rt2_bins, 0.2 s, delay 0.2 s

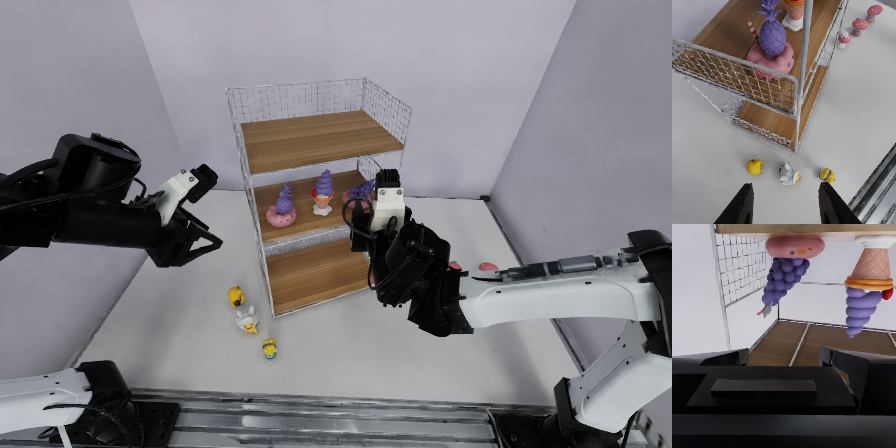R 281 -50 339, 99 11 9, -11 99 -1, 57. L 193 229 321, 56 -50 -66, -69 -72 -4, 41. Camera -162 16 672, 75 0 -66, 3 -100 2

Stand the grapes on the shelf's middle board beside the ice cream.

1 128 128 128 128 128 128 106 128 128 128 128 128 128 145
